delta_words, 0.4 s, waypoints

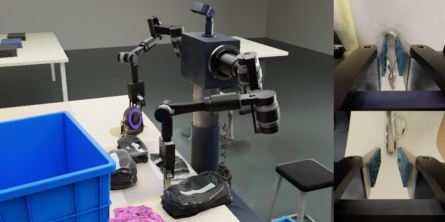R -173 815 2165, 4 100 3, -76 5 -64, 24. L 1 851 1420, 0 100 0, -30 0 95, 11. Camera 872, 0 34 94, 100 0 0

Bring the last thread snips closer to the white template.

R right 0 open 2 L left 1 up 49 near 1 tipaway 0 open 15
